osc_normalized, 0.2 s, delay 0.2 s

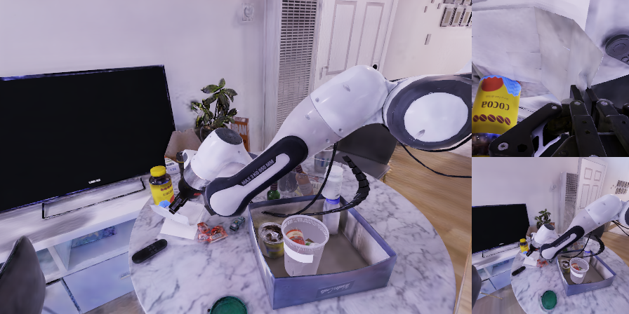R 828 330 105, 54 26 -80, -45 89 -1, 8. Camera 238 598 591, 66 -61 -45, -69 -72 -3

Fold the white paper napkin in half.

[0.013, -0.028, 0.011, 0.004, -0.004, -0.009, 0.99]
